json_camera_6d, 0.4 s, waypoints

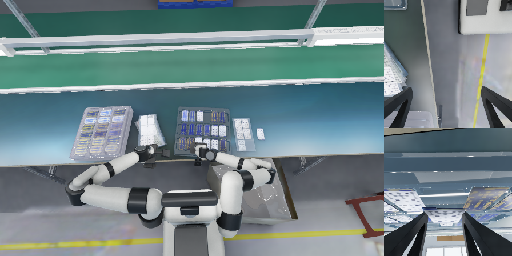R 44 117 1329, 3 -11 99, -100 -5 2, 43. L -226 184 1171, 3 49 87, 2 87 -49, 89. Camera 1264, -1 -48 -87
{"right": {"position": [0.044, 0.117, 1.329], "rotation": [-0.049, 0.993, 0.107, -0.998, -0.052, 0.021], "gripper": 0.043}, "left": {"position": [-0.226, 0.184, 1.171], "rotation": [0.999, -0.029, -0.015, 0.018, 0.872, -0.490], "gripper": 0.089}}

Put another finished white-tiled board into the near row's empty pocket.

{"right": {"position": [0.044, 0.120, 1.334], "rotation": [-0.047, 0.993, 0.106, -0.998, -0.050, 0.024], "gripper": 0.039}, "left": {"position": [-0.226, 0.184, 1.171], "rotation": [0.999, -0.029, -0.014, 0.018, 0.872, -0.490], "gripper": 0.089}}
